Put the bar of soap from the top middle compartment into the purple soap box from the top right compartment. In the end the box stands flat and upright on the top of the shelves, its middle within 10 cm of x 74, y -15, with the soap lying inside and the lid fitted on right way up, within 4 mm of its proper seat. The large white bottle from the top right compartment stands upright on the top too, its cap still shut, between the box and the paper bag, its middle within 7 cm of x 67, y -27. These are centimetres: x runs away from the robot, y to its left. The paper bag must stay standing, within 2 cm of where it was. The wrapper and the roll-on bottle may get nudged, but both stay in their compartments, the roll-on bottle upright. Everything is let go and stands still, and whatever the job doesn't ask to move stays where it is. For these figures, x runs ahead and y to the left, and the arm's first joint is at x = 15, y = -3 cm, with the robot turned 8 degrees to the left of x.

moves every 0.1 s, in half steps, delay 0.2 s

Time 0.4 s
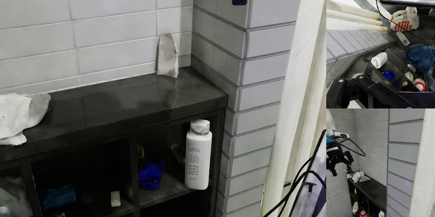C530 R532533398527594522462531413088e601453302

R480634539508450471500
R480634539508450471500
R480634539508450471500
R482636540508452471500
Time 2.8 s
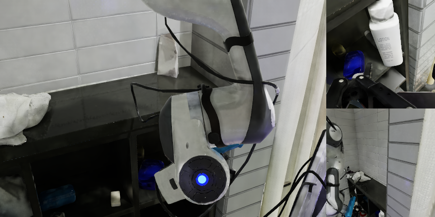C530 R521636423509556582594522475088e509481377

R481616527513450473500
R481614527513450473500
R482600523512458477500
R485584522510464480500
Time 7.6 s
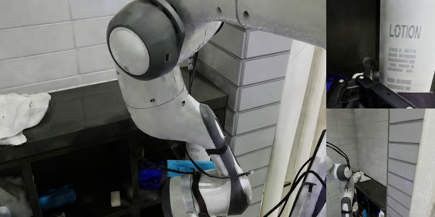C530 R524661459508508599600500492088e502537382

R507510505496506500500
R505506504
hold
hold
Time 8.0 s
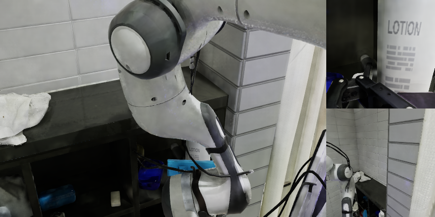C530 R525662460510510599599500490088e503537383

R498500495
R498498495
R499496497
R500496500
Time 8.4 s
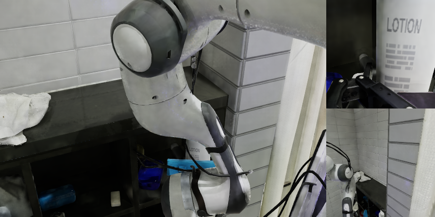C530 R525663460511511599599500489088e504537384

R500496500
R500496500
R500496500
R500496500
R500496500
R500496500
R500496500
R500496500
R500496500
R501496498
R503496499
R503496499500500500460
R503496499500500500460
R503496499500500500460
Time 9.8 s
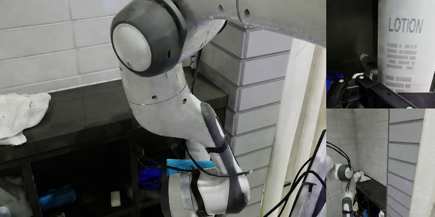C530 R524663460511511599599500489087e504536384

R501498498500500500460
R500498500500498500460
R500498500500498500460
R500498500500498500460
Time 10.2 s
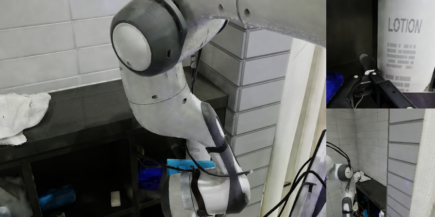C530 R525662460511511599599500489064e504536384

R500498500500498500460
hold
hold
hold
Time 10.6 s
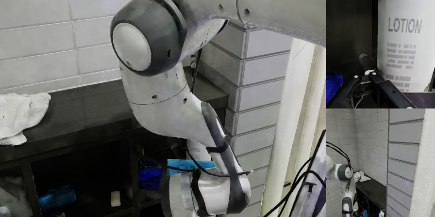C530 R525662460511511599599499489064e504536384

hold
R497494501
R497488501
R497486501
R497482501
R495484481
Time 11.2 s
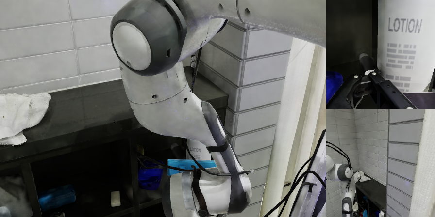C530 R525662460511511599599499489064e504536384

R491488458
R489490431
R488490411
R491480399506502502490
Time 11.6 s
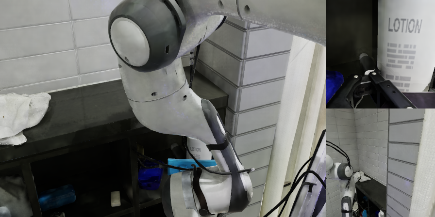C530 R525662457510512599599498490064e503534383

R496468397507504503490
R499460402507504503490
R499420422506504502490
R498380441506502502490
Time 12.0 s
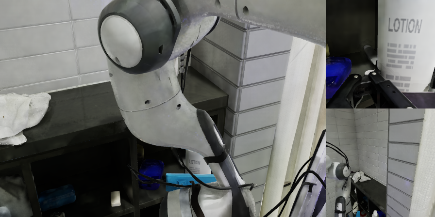C530 R523661443509513599600499491064e499533379

R496344466
R497320481
R499356491
R499354491
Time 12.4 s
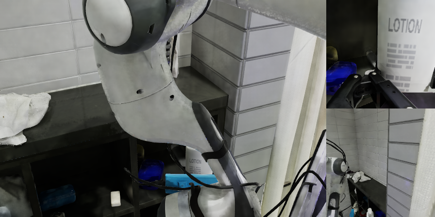C530 R522650435508512599600498492064e496524376

R501352492501502503490
R500340489
R497326490
R492318493
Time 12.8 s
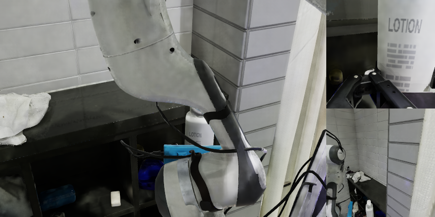C530 R521630435507511599600500493064e497504374

R490316494498500499490
R488316497
R487318501
R479334535498498499490
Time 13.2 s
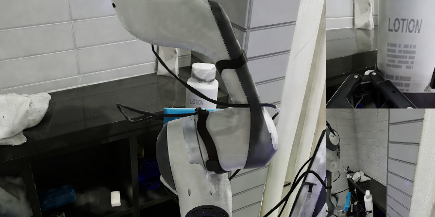C530 R521607434507510599600501493064e504481370

R472348564
R468392589
R470430602
R472464607
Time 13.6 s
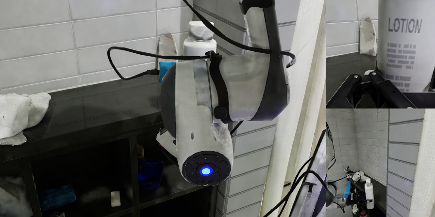C530 R518586438506511599600501494064e518461362

R476486587
R471498592
R467504599
R464508606
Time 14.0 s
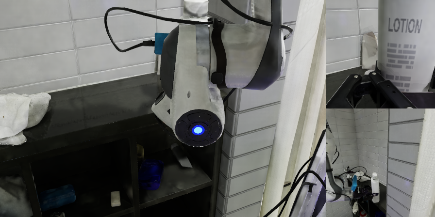C530 R516579449506511599600501494064e526455362

R470508591
R473518584
R474526574
R474526563
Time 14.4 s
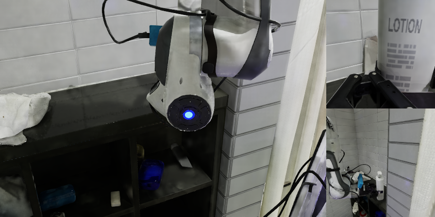C530 R513579459506511599600502494064e526457365

R476532555
R479532546
R481532542
R483524536
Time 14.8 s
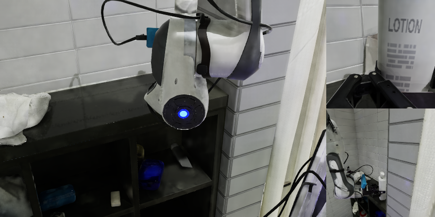C530 R512583464506511599600501494064e523460369

R484520534
R485520533
R485520531
R486522529
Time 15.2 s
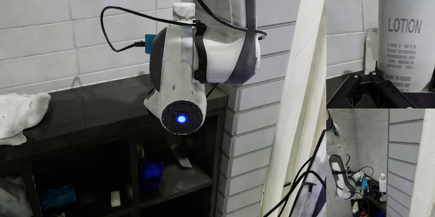C530 R512586465506512599600499494064e521463371

R486520529
R484514528
R484508528
R484502528
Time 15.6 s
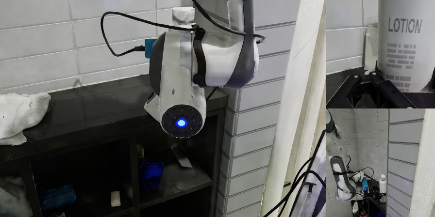C530 R512589465506513599600498494064e520465372

R485500526
R485500526
R488502523
R491504516
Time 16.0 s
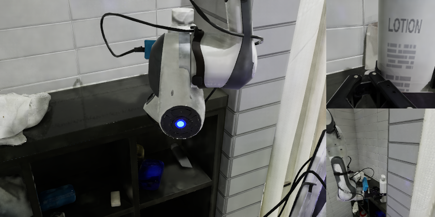C530 R511589466506512599600499494064e519466372

R495504507
hold
hold
R500500496
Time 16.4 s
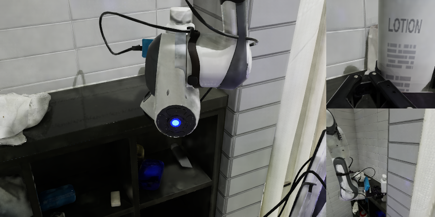C530 R510590469507511599600500493064e519467374

R500500496
R502500496500498500525
R502500496498498499525
R502500496498498499525
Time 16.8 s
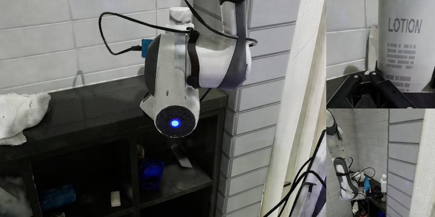C530 R510589469507511599600500493064e519467374

R504502495498500499517
R504502495498500499508
R504502495
R504502495
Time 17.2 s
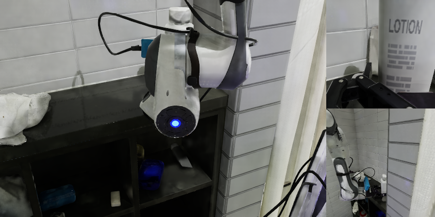C530 R509589469506510599600500494089e518467374

R504502495
hold
hold
hold
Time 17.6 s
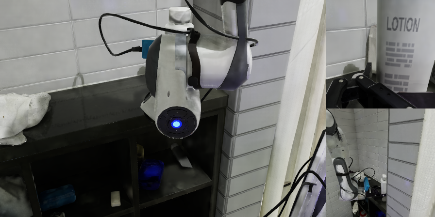C530 R510590469506511599600500494089e519467374

hold
R497498475
R496498451
R495498422
R495494401
R496498376494490500500
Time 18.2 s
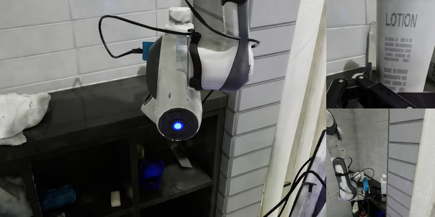C530 R510591466505512599600500495089e518467373

R496502360487478499500
R501520360479468498500
R501536369477462497500
R501574401476468497500
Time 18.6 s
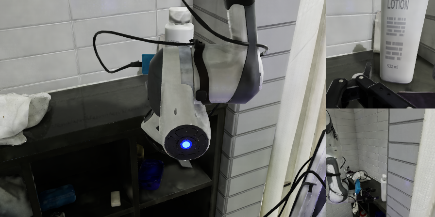C530 R508594449499517598600500501089e518464368

R498610430474474496500
R492642462474480494500
R488668482474482494500
R489686495477484493500
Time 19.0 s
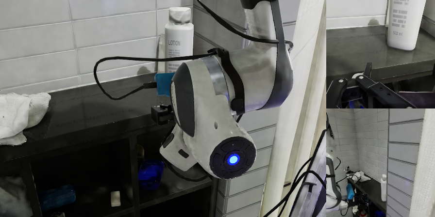C530 R509602434483530594598500518089e517464367

R491698507477486493500
R497702514478488491500
R498704516478488491500e436668547
R501700520480490492500e441674534
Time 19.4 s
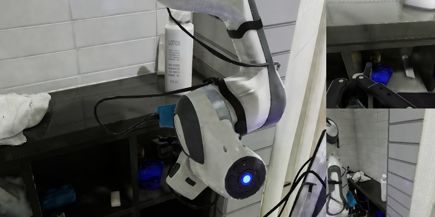C530 R506623430474541588596501528089e509477374

R500698522483492493500
R498674521491494494500
R497652518495496496500
R498610514e465612486
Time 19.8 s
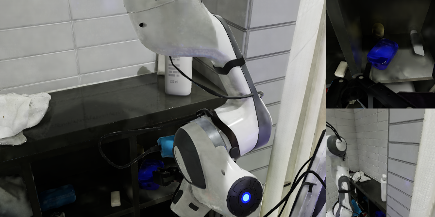C530 R506647431471550582595501532089e503496380

R499572513e471576480
R498542510
R496524509
R498516510
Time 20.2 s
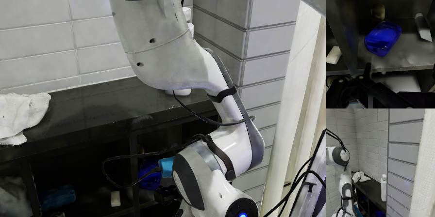C530 R506661432471552580594502533089e500510382

R503514510
R503514508
R505512504
R502510501
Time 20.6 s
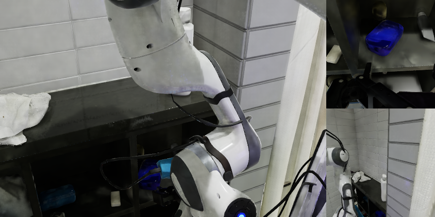C530 R505663433470552580594501534089e499512380

R503504499
hold
hold
R501496503
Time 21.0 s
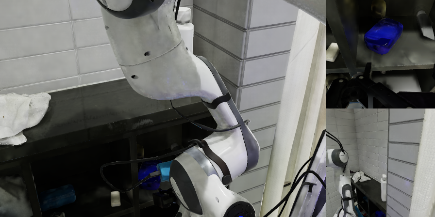C530 R506664433471552580594500534089e498514379

R500496500
R500496500
R498496499
R498496499
R498496499
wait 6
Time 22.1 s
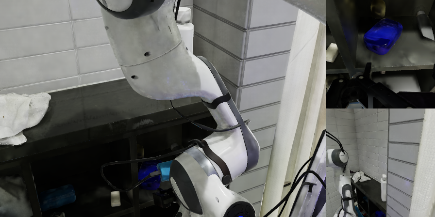C530 R506664433471552580594500534089e498514379

hold
R503500497
R503500497
R497500518504494502500
R492502540506488502500
R483504569511480505500e487540484
R474508591514474508500e483560478
R471514592514470508500
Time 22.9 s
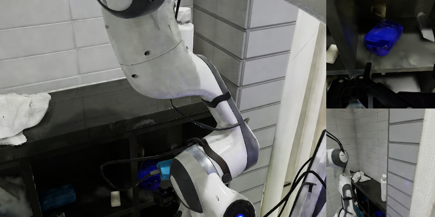C530 R506663435470551580594500535089e498514379

R462524588514466508500
R458530587513464510500e479606461
R459532585515464510500e479616457
R452534586513462510500
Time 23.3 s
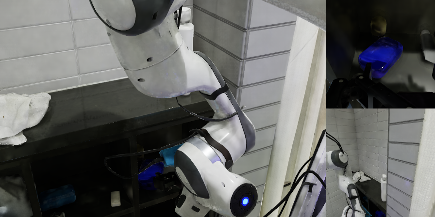C530 R504662449461545580590500544089e497519378

R441538582513462510500
R446538560510468506500
R442540552507474505500e496604455
R442540543503480503500e498590458
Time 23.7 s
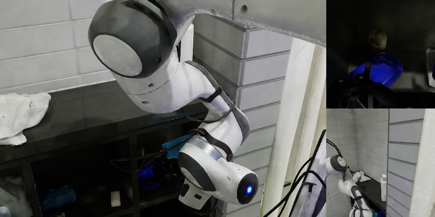C530 R500663462451539578585500553089e496529375

R444536538501484503500
R444534531500488500500
R451532525500490500500
R458530524500492500500e503556476
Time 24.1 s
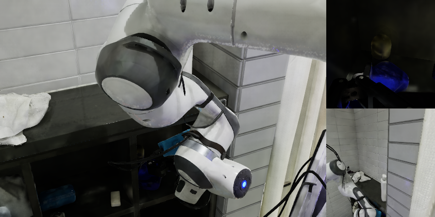C530 R494666469446536576581500558089e496538372

R467528519500494500500e502554473
R469528513502494501500
R468528509502492501500
R467528506500492500500
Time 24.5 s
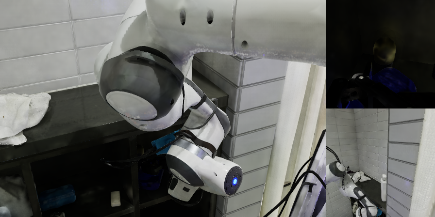C530 R491667473446537576581500558089e496541371

R468526509500492500500
R472524510500492500500
R475520507500494500500
R481520505500494500500
